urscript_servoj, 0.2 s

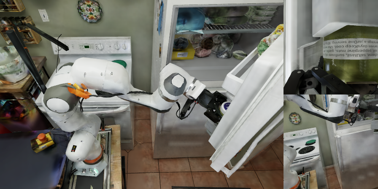R joints -16 -13 13 -120 -76 148 91, 657 -92 399, 73 -59 -35, 62 78 0, 82. Camera 242 -431 925, 8 69 -72, 99 -12 0
servoj([-0.2721, -0.2319, 0.2191, -2.0964, -1.3341, 2.5840, 1.5961])
rq_move(18)

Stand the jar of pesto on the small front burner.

servoj([-0.2710, -0.2455, 0.2327, -2.0760, -1.3518, 2.5512, 1.5952])
rq_move(111)
